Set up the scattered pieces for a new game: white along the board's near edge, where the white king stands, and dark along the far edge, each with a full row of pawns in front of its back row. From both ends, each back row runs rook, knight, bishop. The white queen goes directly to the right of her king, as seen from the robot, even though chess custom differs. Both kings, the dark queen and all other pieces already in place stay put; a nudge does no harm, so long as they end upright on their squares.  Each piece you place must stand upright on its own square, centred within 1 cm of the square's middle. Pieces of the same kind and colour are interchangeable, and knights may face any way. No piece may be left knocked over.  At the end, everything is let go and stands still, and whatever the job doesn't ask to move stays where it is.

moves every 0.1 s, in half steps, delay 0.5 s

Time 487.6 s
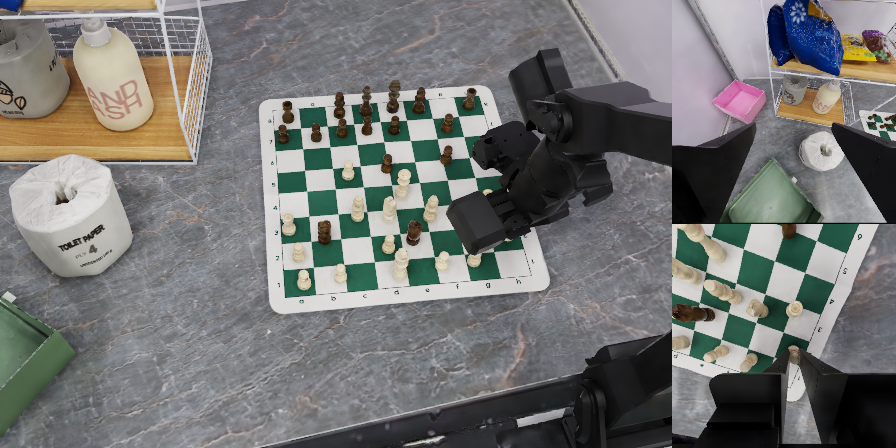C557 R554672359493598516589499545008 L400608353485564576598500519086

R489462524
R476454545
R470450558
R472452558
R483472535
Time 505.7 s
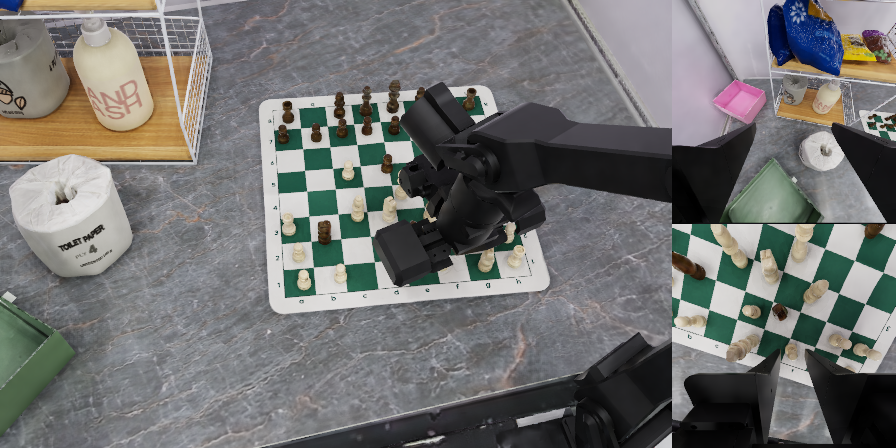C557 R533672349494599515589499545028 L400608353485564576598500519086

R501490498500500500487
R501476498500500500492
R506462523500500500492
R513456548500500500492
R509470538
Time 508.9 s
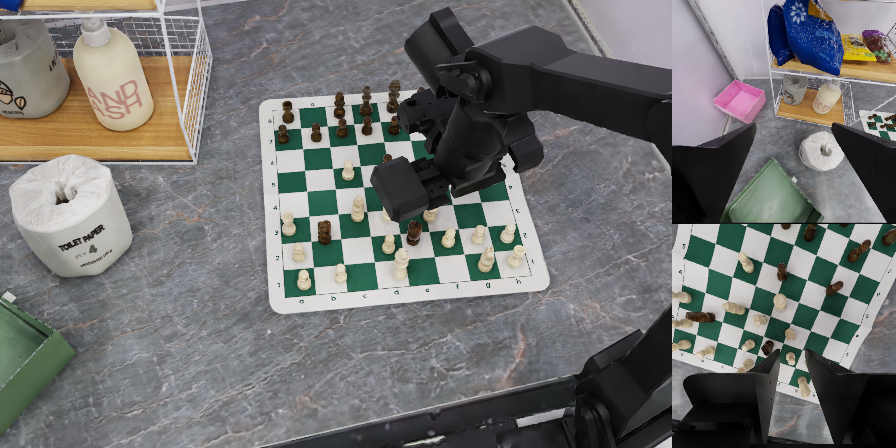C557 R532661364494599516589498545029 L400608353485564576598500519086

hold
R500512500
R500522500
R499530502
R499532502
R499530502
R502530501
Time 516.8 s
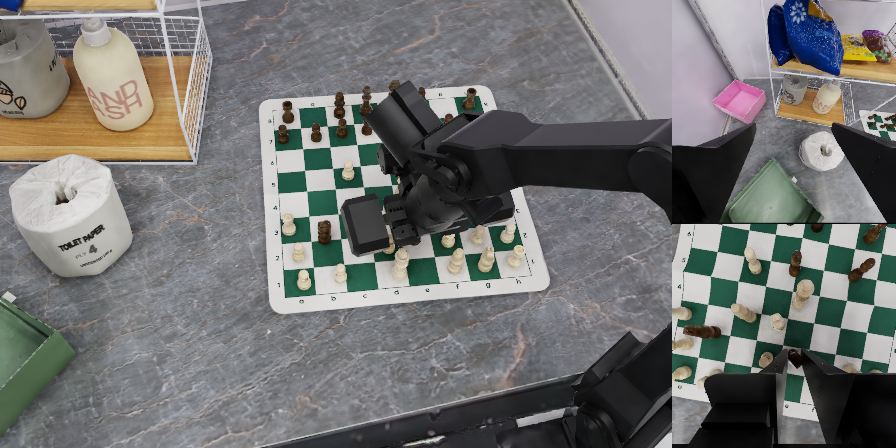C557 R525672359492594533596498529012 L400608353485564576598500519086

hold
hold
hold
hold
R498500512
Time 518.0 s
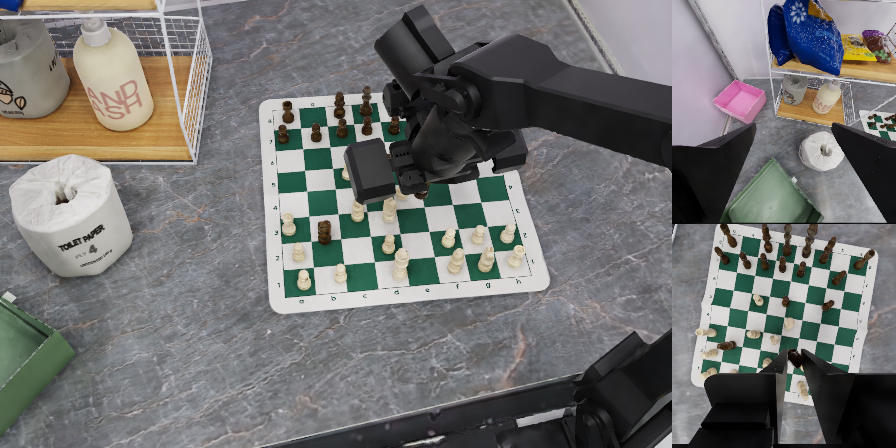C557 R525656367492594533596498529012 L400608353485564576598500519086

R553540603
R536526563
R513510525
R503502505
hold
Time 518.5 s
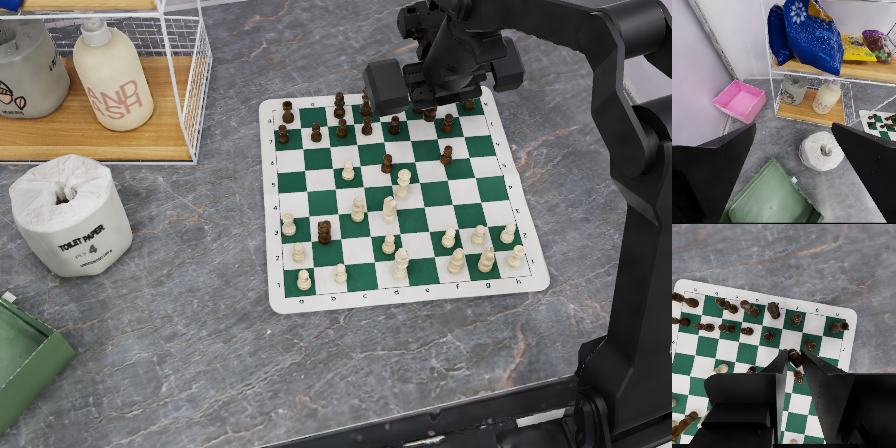C557 R533663403492594532596498529012 L400608353485564576598500519086

hold
hold
R499498498
R499498496
R501512496
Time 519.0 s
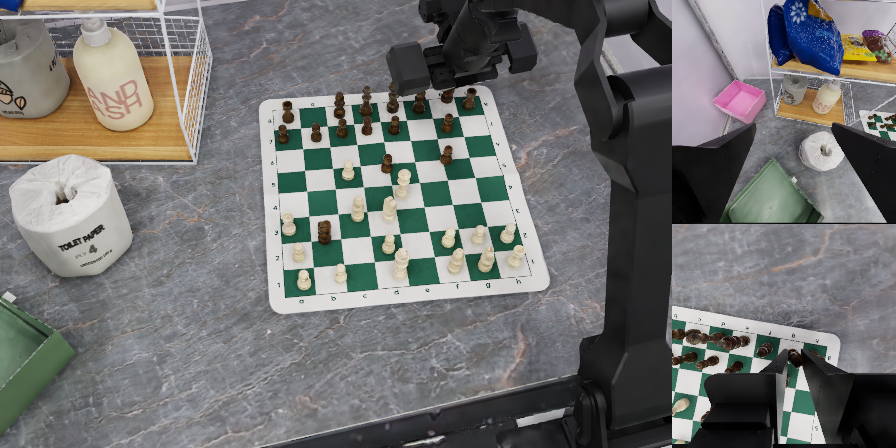C557 R539668414492594532596498529012 L400608353485564576598500519086

R500522500
R500524500
R500516500
R500510500
R500506500
R501504498500500500516
R501502498500500500516
R501488498500500500515
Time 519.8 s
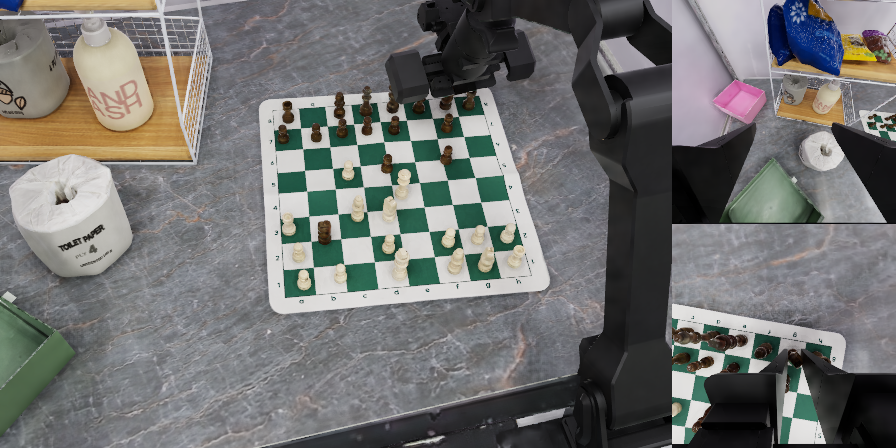C557 R539671414492594532596498529012 L400608353485564576598500519086

R500472500
R500444500
R501422498
R501446498
R500482500
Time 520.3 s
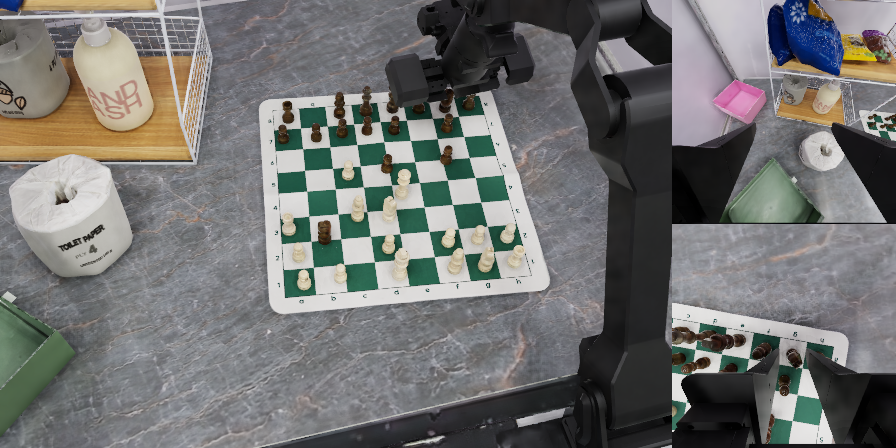C557 R539672413492594532596498529029 L400608353485564576598500519086

hold
hold
hold
hold
R466510467494500500500
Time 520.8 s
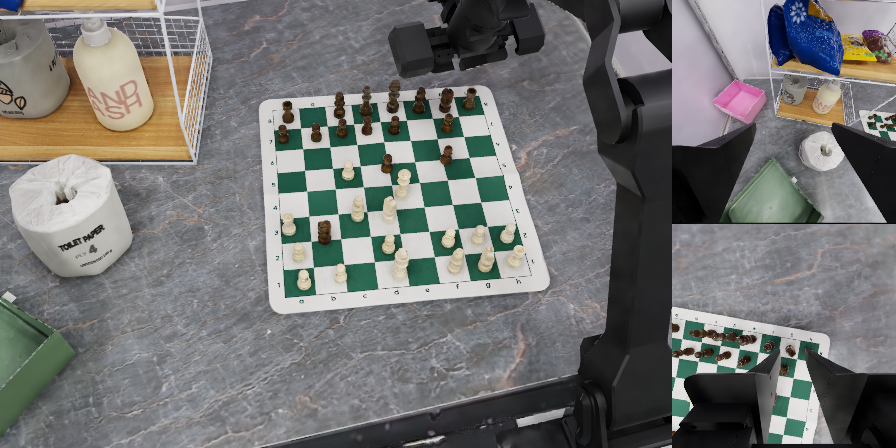C557 R539659413492594533596498529028 L400608353485564576598500519086

R402532394480500498500
R365548328471500493500
R397540342476500491500
R458518423489500495500
R496502486
R503498503
hold
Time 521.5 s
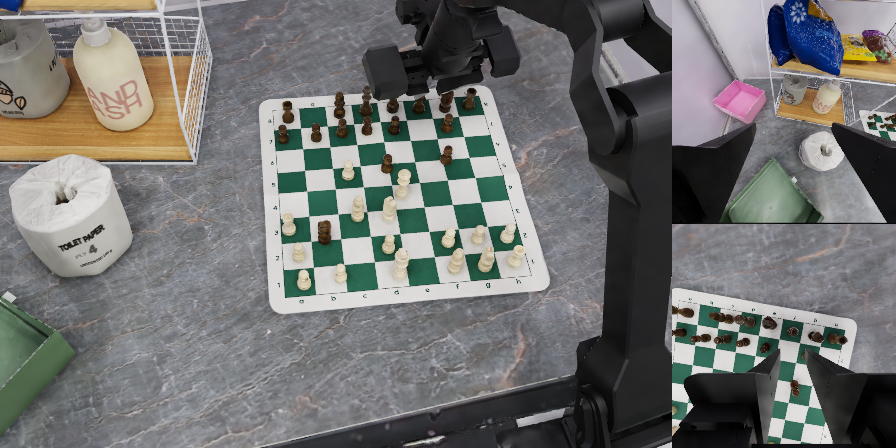C557 R531662406492596527596500529028 L400608353485564576598500519086

hold
hold
hold
R500510500
R502524501
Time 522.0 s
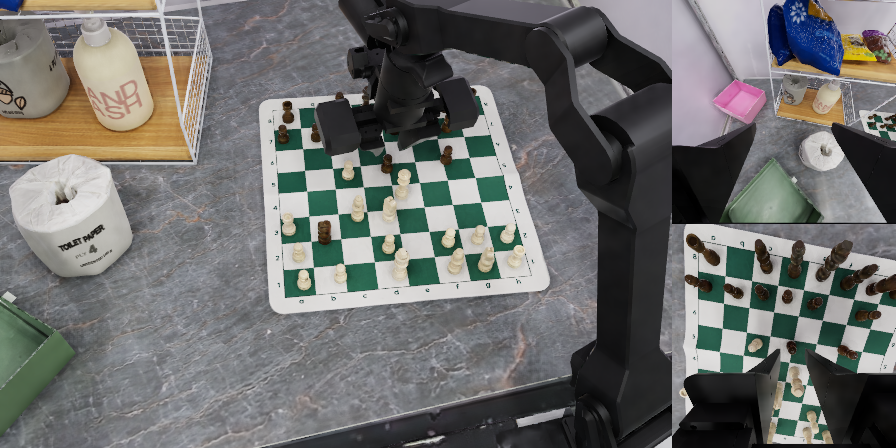C557 R518667386496599517596499529028 L400608353485564576598500519086

R502530501
R502526501
R500518500
R500514500
R500510500
R500506500
R500504500498500499472
R501502498498500499472
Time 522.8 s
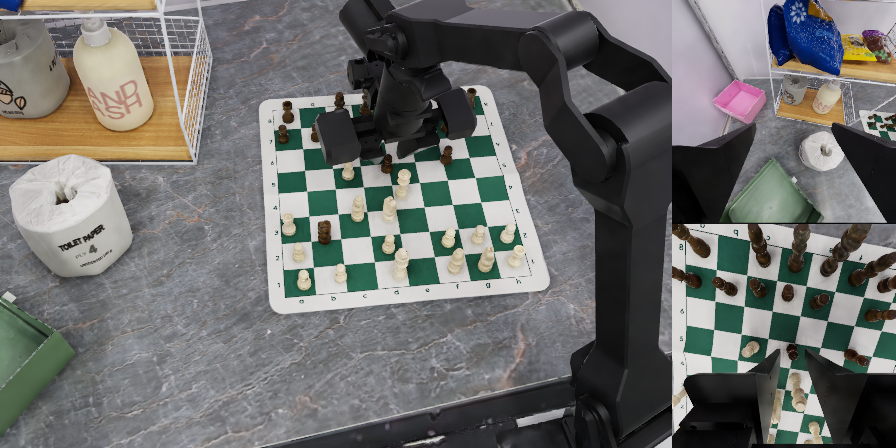C557 R518672386496598517596499529028 L400608353485564576598500519086

R500490500501500498487
R500476500500500500492
R522452530500500500492
R544434561500500500492
R534456546
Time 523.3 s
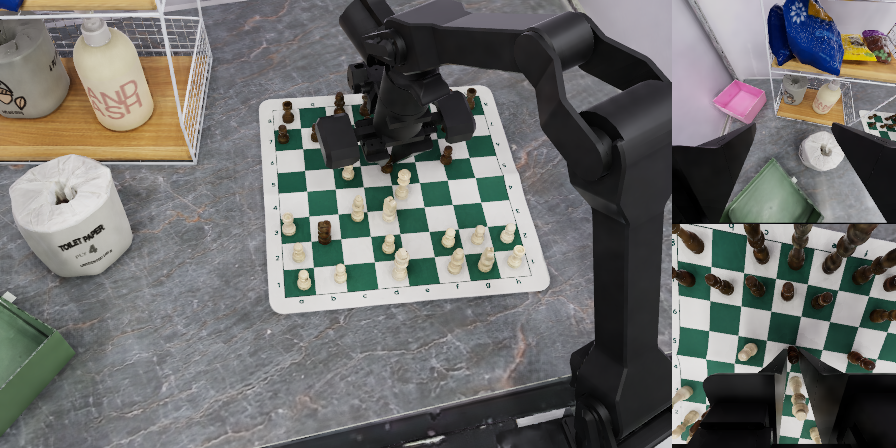C557 R518673386496599517596499529011 L400608353485564576598500519086

R511486514
R497504497
hold
hold
hold
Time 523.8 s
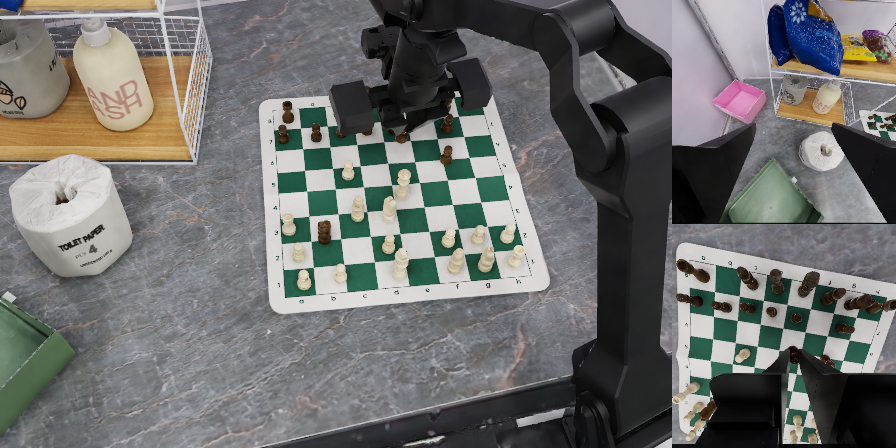C557 R523664393496598517596499529008 L400608353485564576598500519086

hold
hold
R506504508
R514510517
R517514522
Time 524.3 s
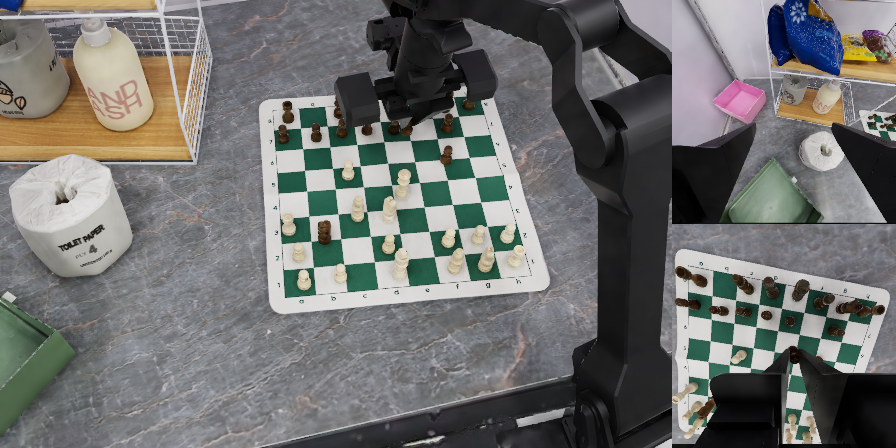C557 R524664394496599517596499529008 L400608353485564576598500519086

R516516524
R513512519
R513512519
R515512521
R514512523
R515514521
R511512518
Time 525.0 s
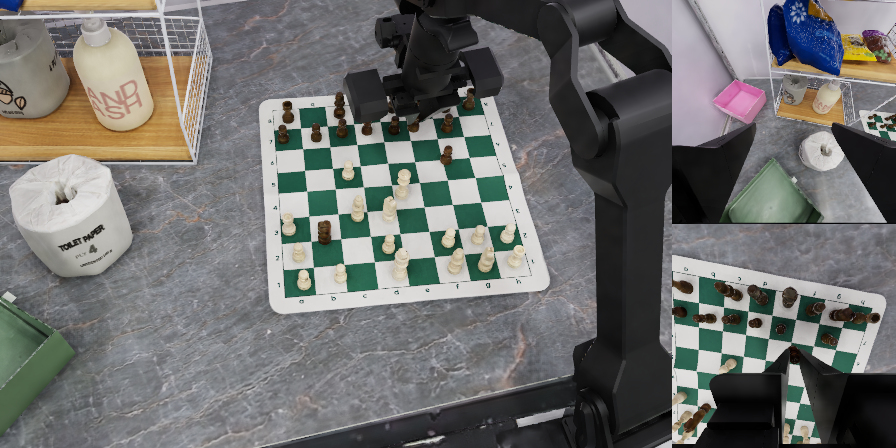C557 R527666398496599516596499529008 L400608353485564576598500519086

R507516511
R503518503
R500518500
R500516500
R501510498
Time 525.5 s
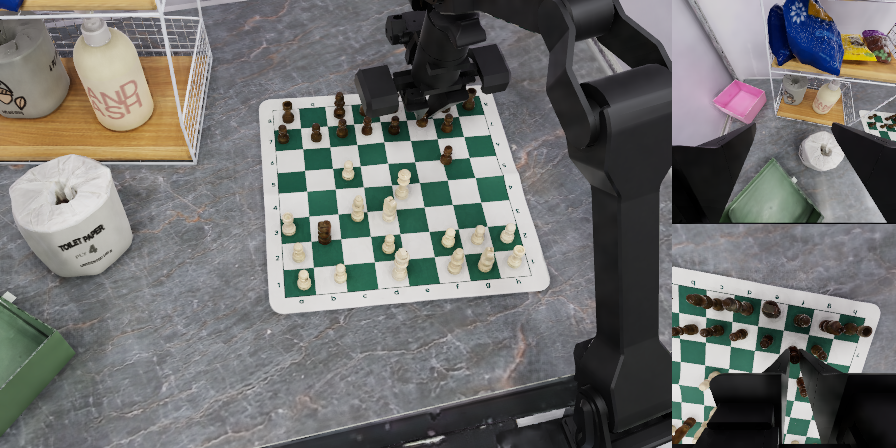C557 R530669403496599516596499529008 L400608353485564576598500519086

R500506500
R501504498500500500517
R500502500500500500517
R501486498500500500516
R500466500
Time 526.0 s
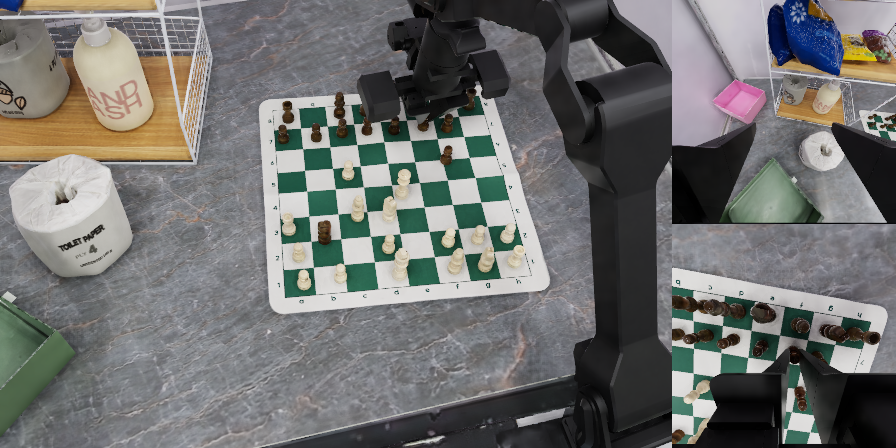C557 R531673404496599516596499529008 L400608353485564576598500519086

R515454471
R529446444
R536446429
R536446429
R521468458
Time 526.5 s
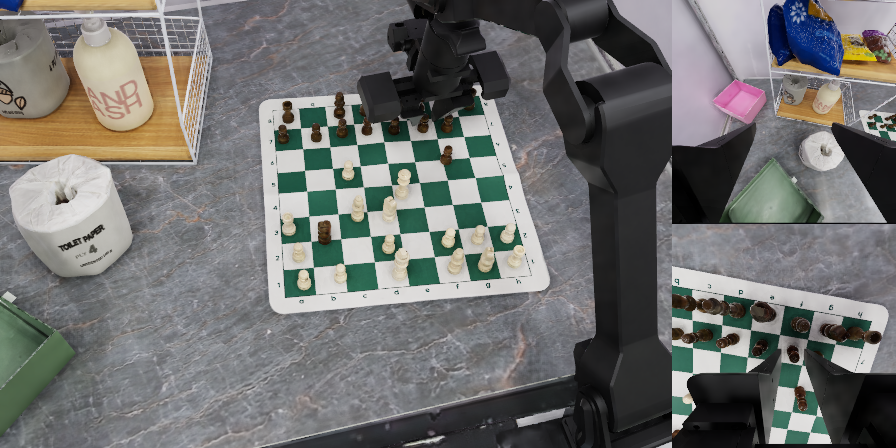C557 R531672404496599516596499529026 L400608353485564576598500519086

R508490486
hold
hold
R500512500
R500524500
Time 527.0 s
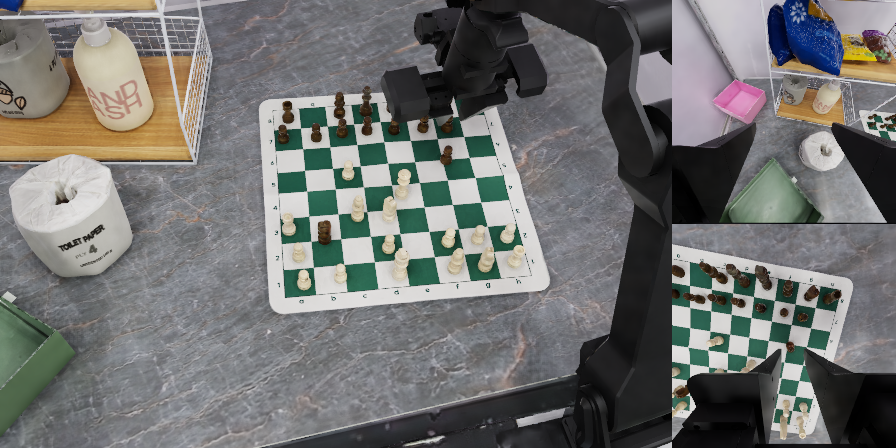C557 R538658391496598517596499529026 L400608353485564576598500519086

R500532500
R500532500
R500528500
R500528500
R500530500
R500532500
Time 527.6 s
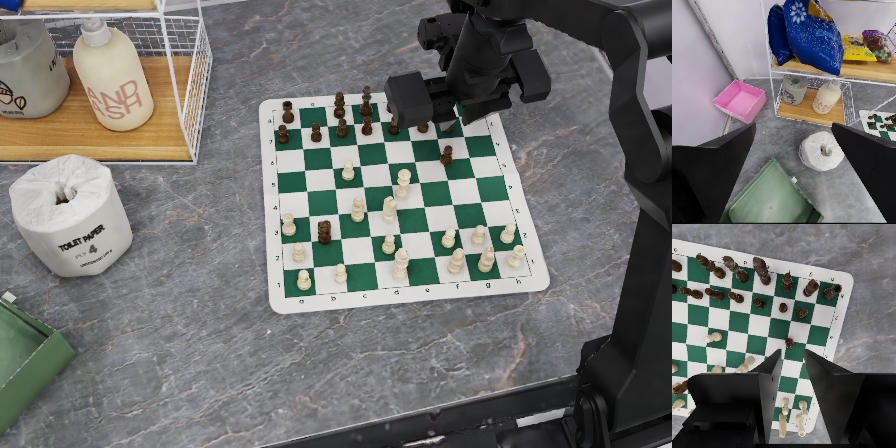C557 R538661390496598517596499529026 L400608353485564576598500519086

R500532500
R500528500
R500522500
R500514500
R500508500
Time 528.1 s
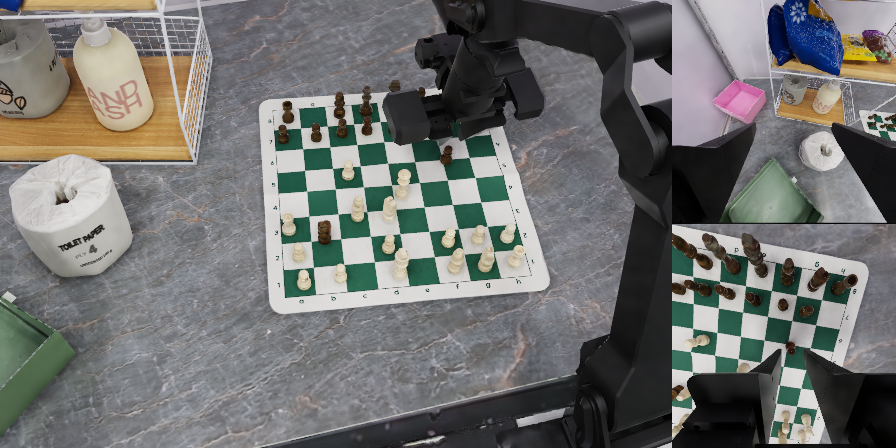C557 R538668390496598517596499529026 L400608353485564576598500519086

R500506500
R500504500500500500474
R500502500500500500474
R501490498500500500489
R501478498500500500492
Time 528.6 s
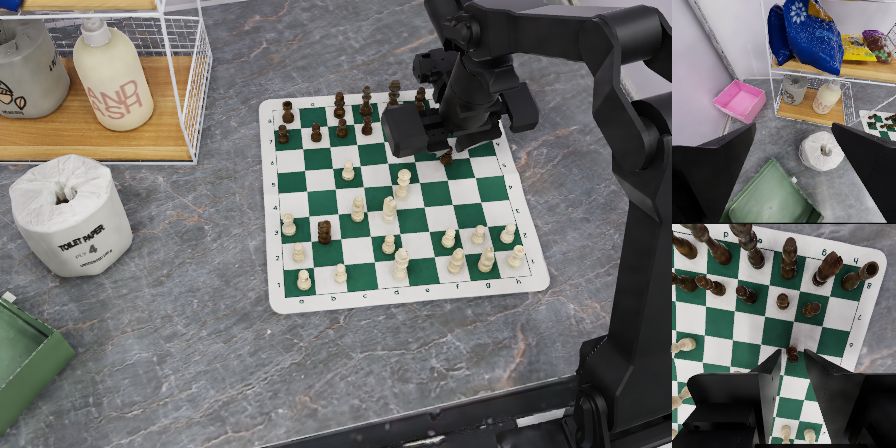C557 R538673390496598517596499529026 L400608353485564576598500519086

R522454530500500500492
R544436563500500500492
R534456546
R511486514
R496502499
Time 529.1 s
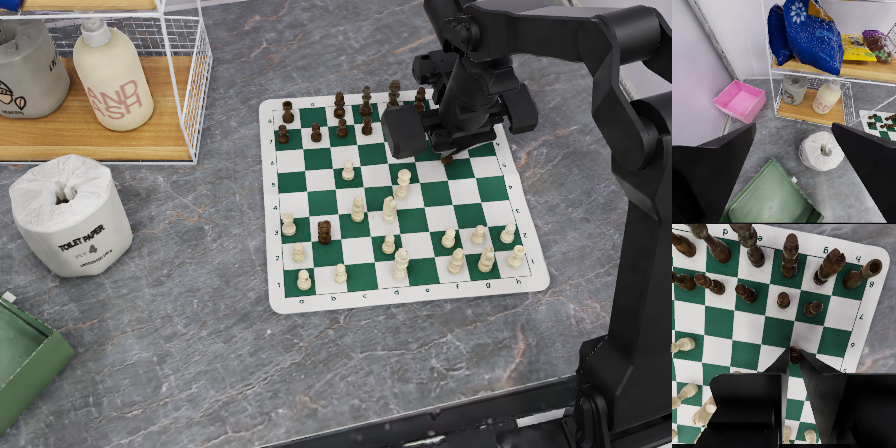C557 R538673390496598517596499529008 L400608353485564576598500519086

hold
hold
hold
hold
hold
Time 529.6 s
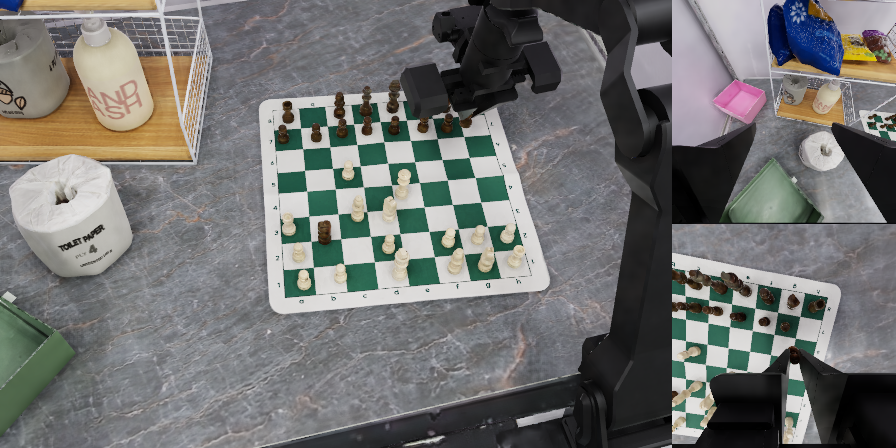C557 R543664397496599517596499529008 L400608353485564576598500519086

R506506508
R512514516
R517516522
R517516522
R515516521
R515516521
R515514519
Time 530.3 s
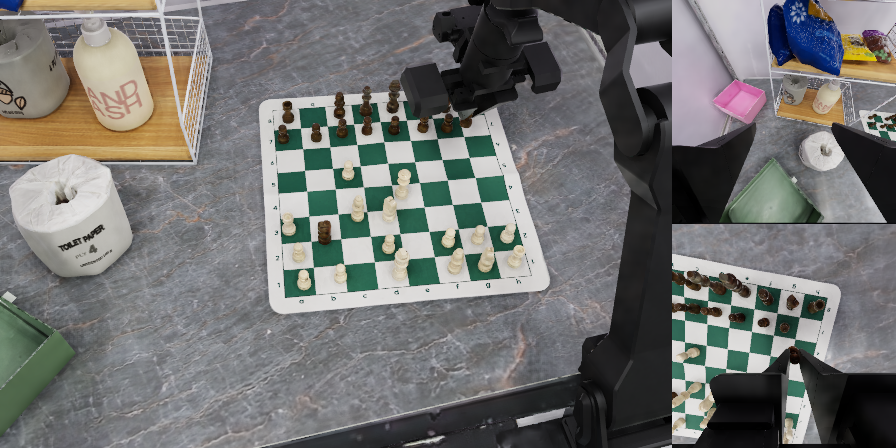C557 R544665398496599517596499529008 L400608353485564576598500519086

R514514517
R509508511
R503510505
R500516500
R500514500
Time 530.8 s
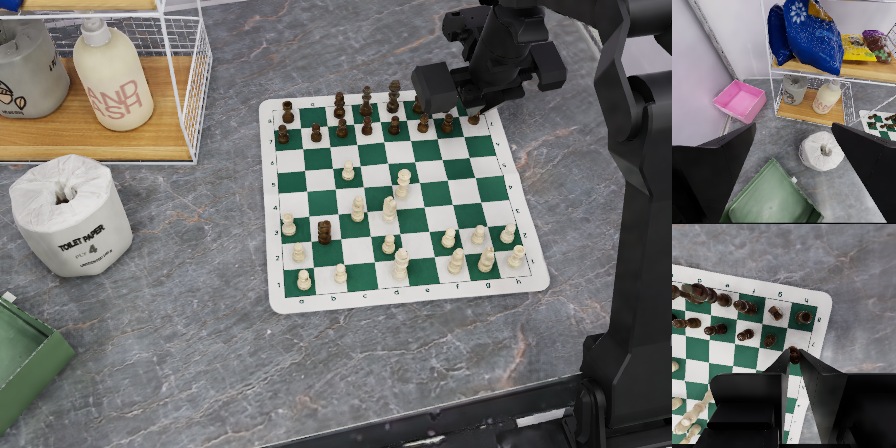C557 R548669403496599517596499529008 L400608353485564576598500519086

R498512499
R500510500
R501510498
R502506499
R500504500500500500521
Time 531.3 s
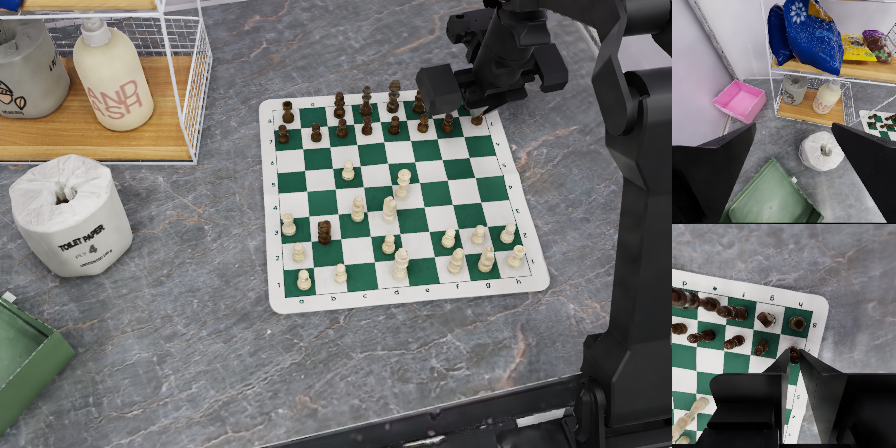C557 R549672405496599517596499529008 L400608353485564576598500519086

R500502500500500500521
R501474498500500500519
R501446498
R500456500
R500484500
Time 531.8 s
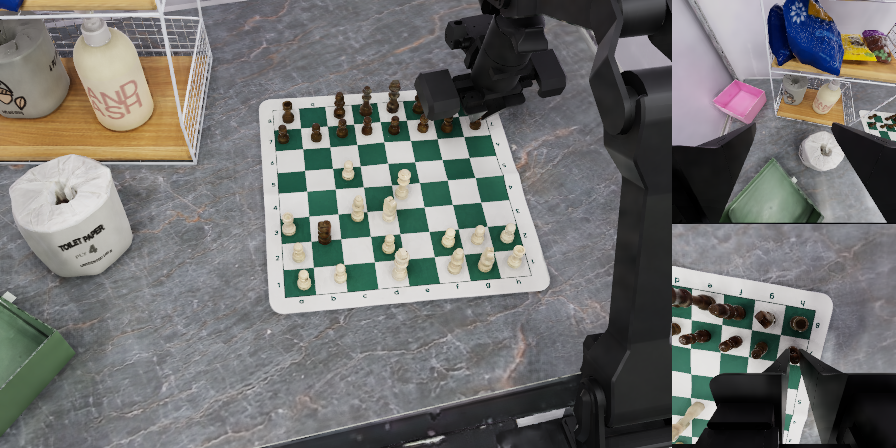C557 R549673405496599517596499529008 L400608353485564576598500519086

hold
hold
hold
hold
R479496485500490500500
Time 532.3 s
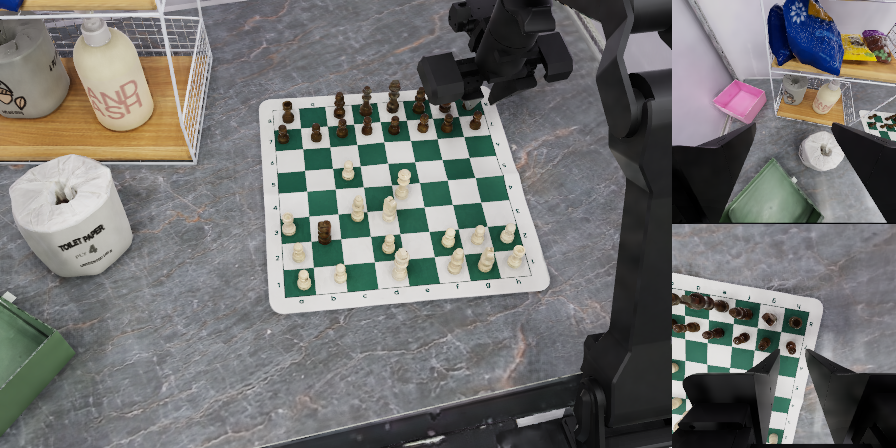C557 R549667405496598517596499529029 L400608353485564576598500519086

R431482446500468500500
R383470396501444498500
R370468363501430498500
R393476362499434498500
R437486402500456500500
R478494456500482500500
R498498491
hold
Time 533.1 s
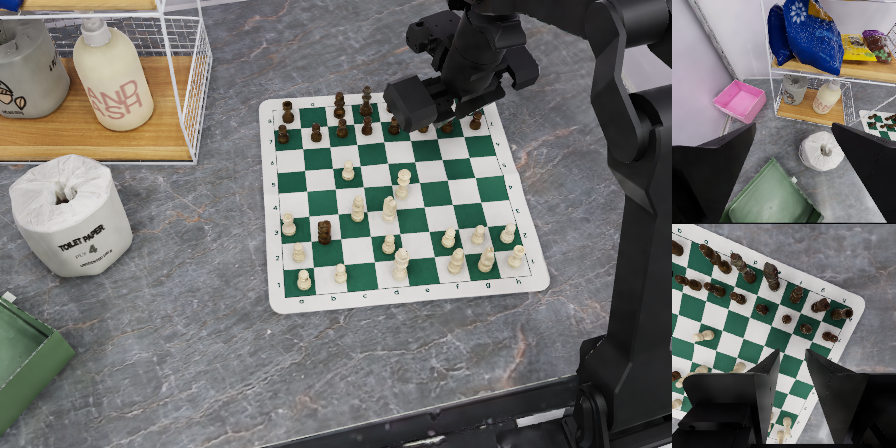C557 R534663391492599515585499553029 L400608353485564576598500519086

hold
hold
hold
R499512502
R499524502
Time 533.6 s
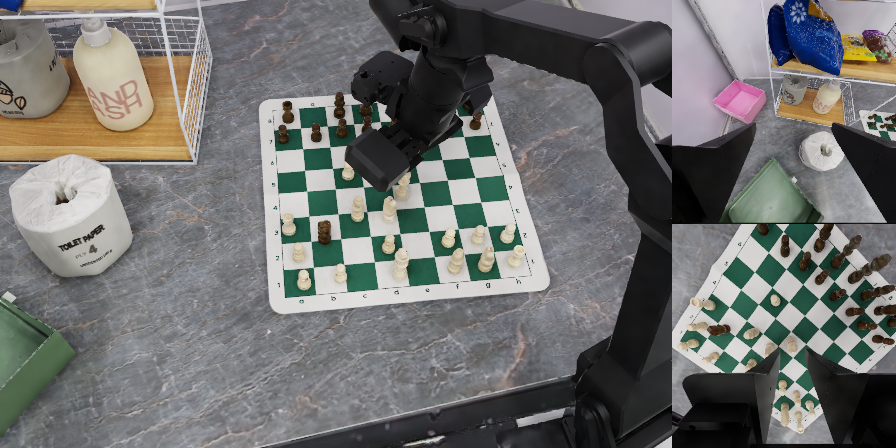C557 R522660375489599512568499573029 L400608353485564576598500519086

R502532501
R502530501
R501530502
R501528502
R502522501
R500516500
R500508500
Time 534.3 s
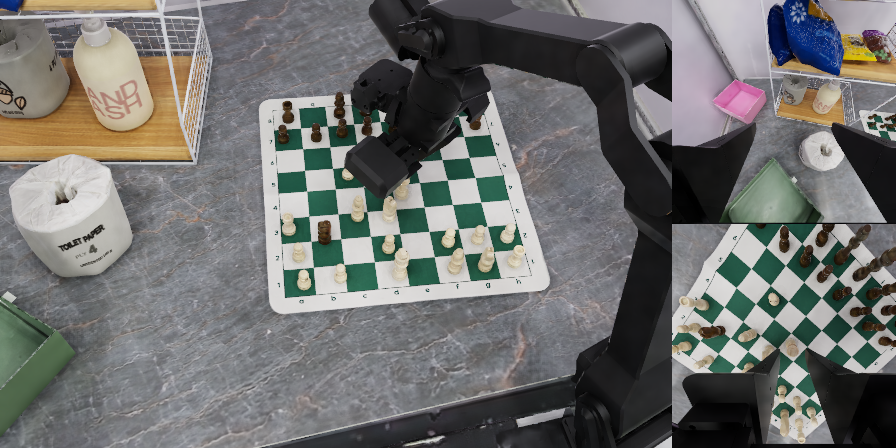C557 R522664375489599513568499573029 L400608353485564576598500519086

R500506500
R500504500500498500471
R500502500500498500471
R501488498500500500486
R501476498500500500489
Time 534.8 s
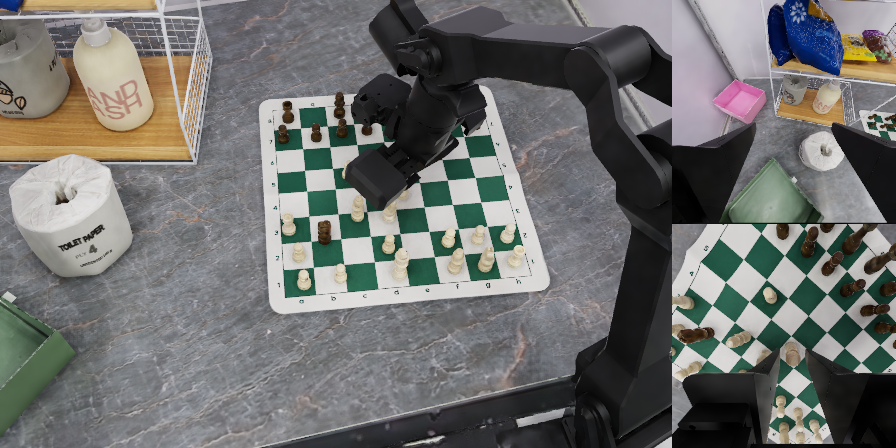C557 R523669376489599513569499573029 L400608353485564576598500519086

R503446484500500500489
R506422466500500500489
R503446476
R503484490
hold
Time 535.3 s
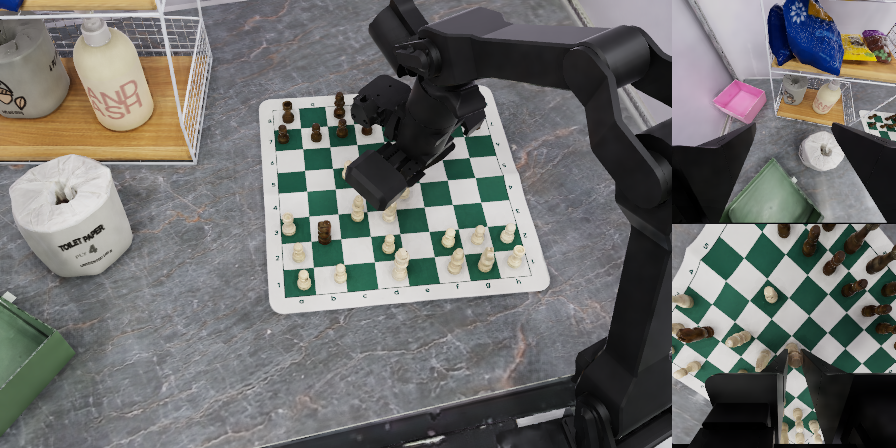C557 R523669375489599512568499573011 L400608353485564576598500519086

hold
hold
hold
R501502484500494500490
R505502449500480500490
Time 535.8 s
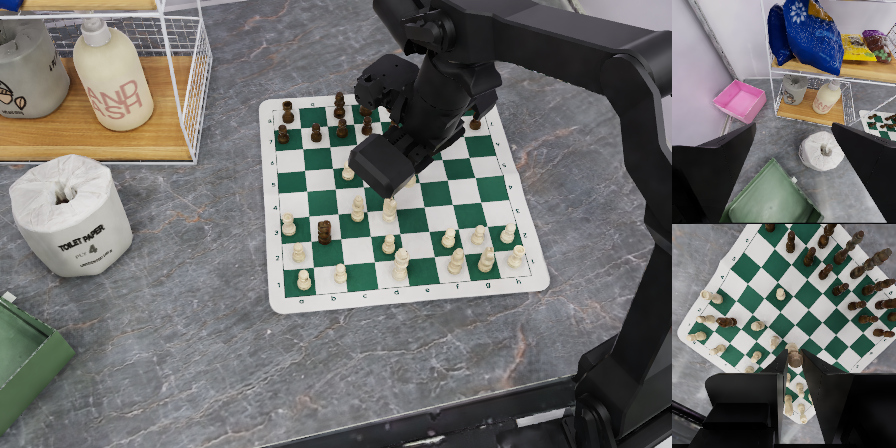C557 R523658371488599513568499573011 L400608353485564576598500519086

R513510408501462498490
R519516387501454498490
R521522394500456500490
R517518428500470500490
R507508469500486500490
R500500494
R500500500
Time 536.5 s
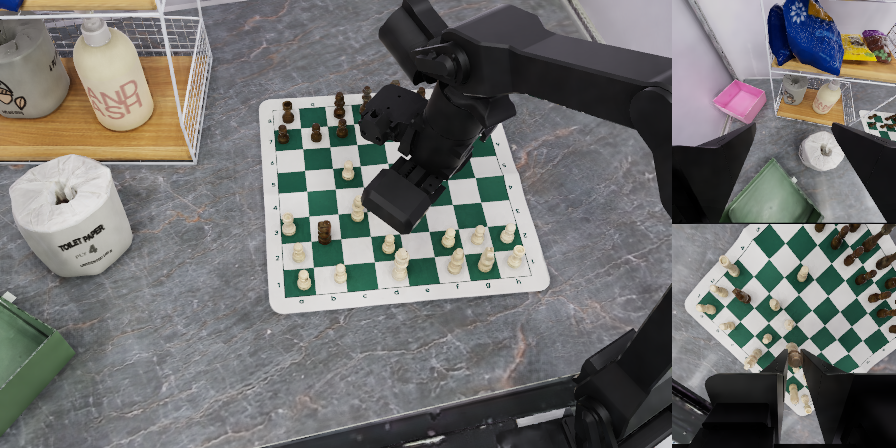C557 R525659359487599511555498584011 L400608353485564576598500519086

hold
hold
R500510500
R499522502
R500532500
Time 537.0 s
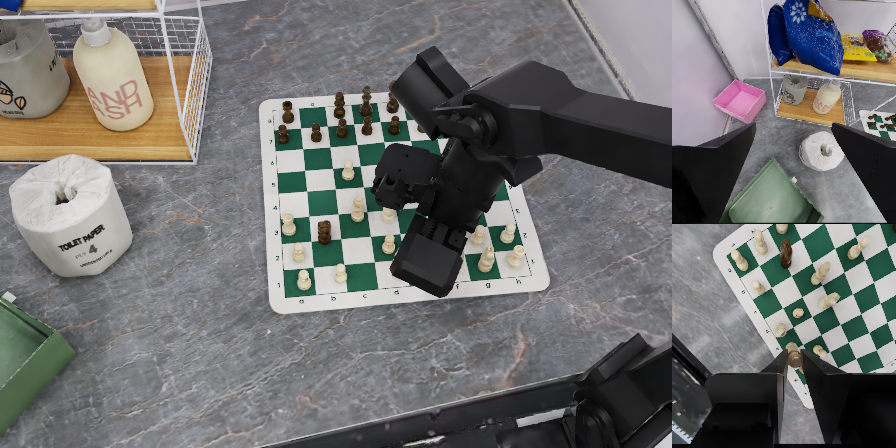C557 R528662347486599508539498592011 L400608353485564576598500519086

R500532500
R499526498
R498520499
R500516500
R500510500
R500504500
R501504498500500500514
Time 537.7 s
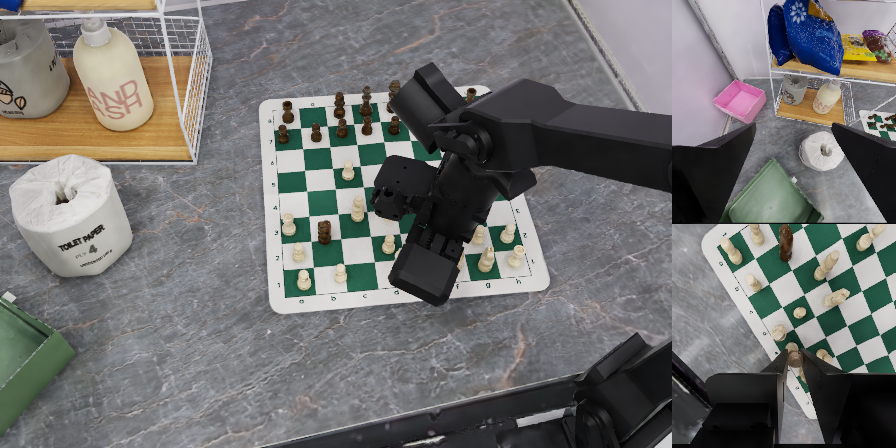C557 R528667347485599509539498592011 L400608353485564576598500519086

R501502498500500500514
R500490500500500500513
R500476500
R492436500
R482402497
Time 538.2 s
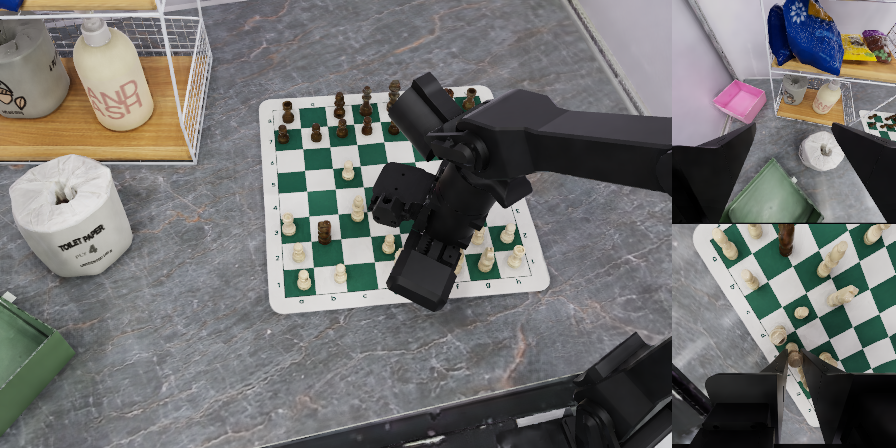C557 R528670347485599509539498592012 L400608353485564576598500519086

R484430497
R497478497
hold
hold
hold
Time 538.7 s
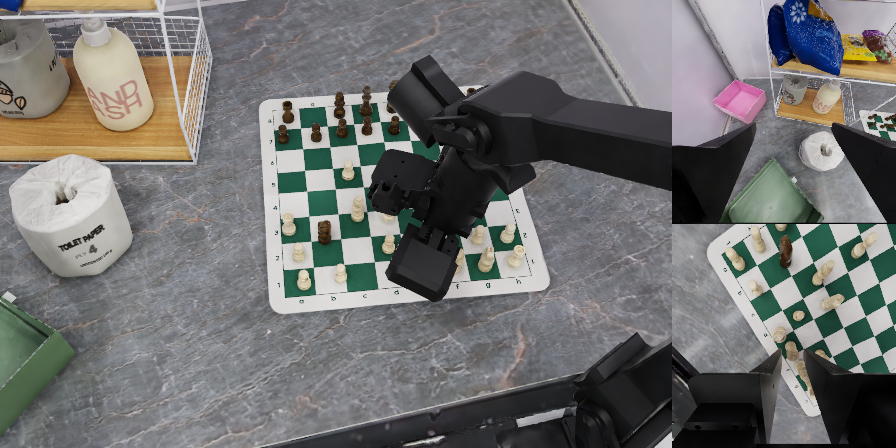C557 R527665347485598509539498592025 L400608353485564576598500519086

hold
R472514502
R410542502
R360568494
R377562484
R439530488
R486506498
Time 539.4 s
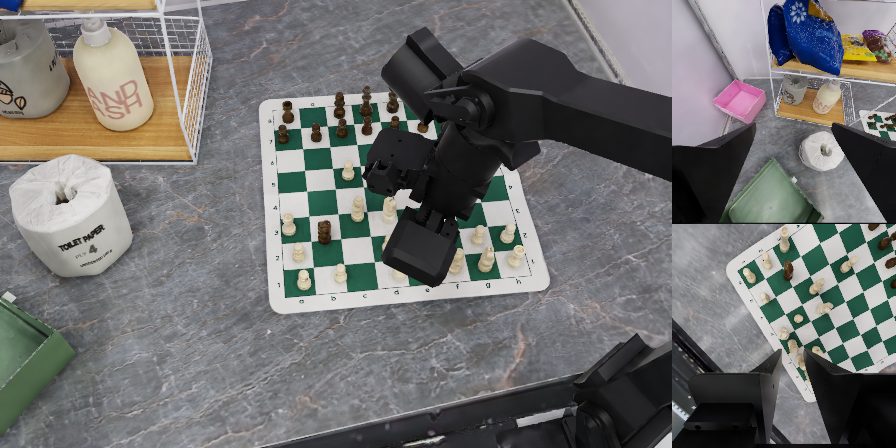C557 R525656346485599508539498592025 L400608353485564576598500519086

hold
hold
hold
R500512500
R501524502
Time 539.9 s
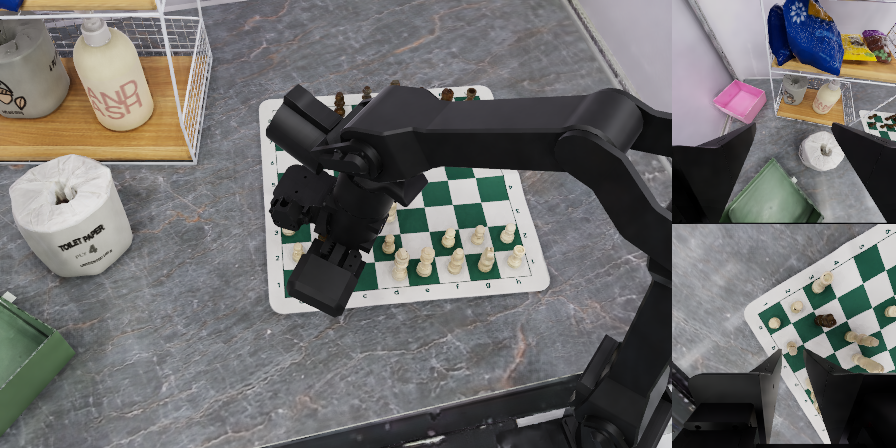C557 R503668344486599508539498592025 L400608353485564576598500519086

R501530502
R502522501
R501516498
R500514500
R500510500
R500506500
R501504498500500500475
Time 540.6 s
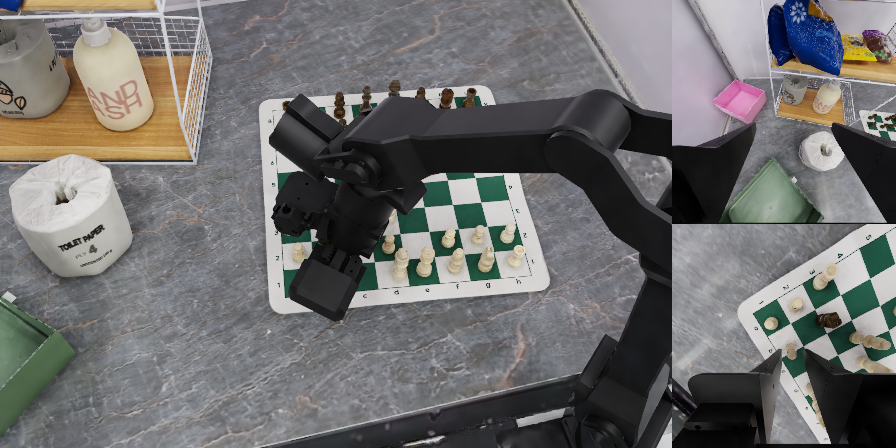C557 R503671345486599508539498592025 L400608353485564576598500519086

R500502500500500500475
R500488500500500500490
R500476500500500500492
R513464520500500500492
R525458543500500500492
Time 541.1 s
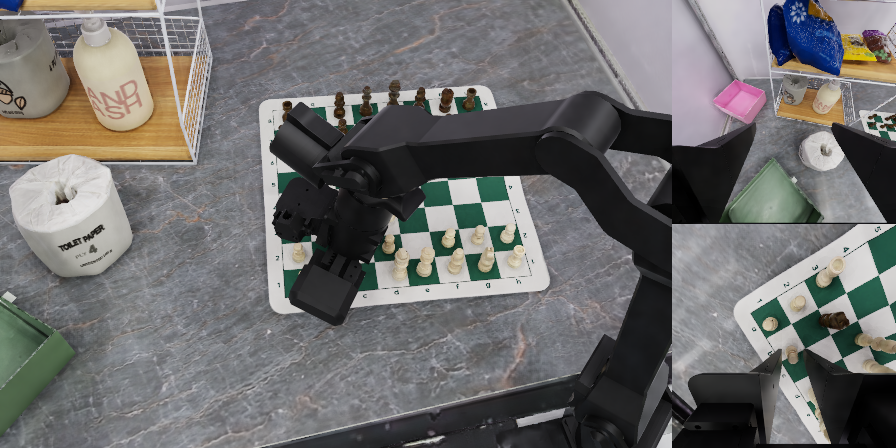C557 R503674345486599508539498592025 L400608353485564576598500519086

R518470532
R505490510
hold
hold
hold
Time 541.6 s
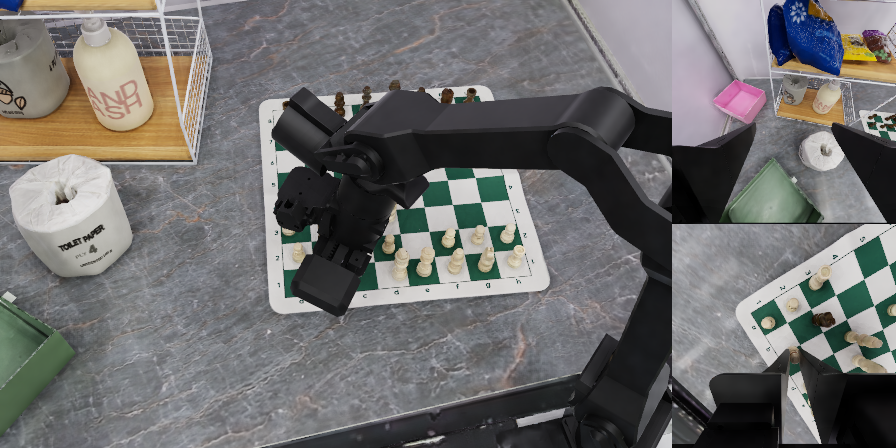C557 R504669347486599508539498592008 L400608353485564576598500519086

hold
hold
R504508507
R508516515
R511518520
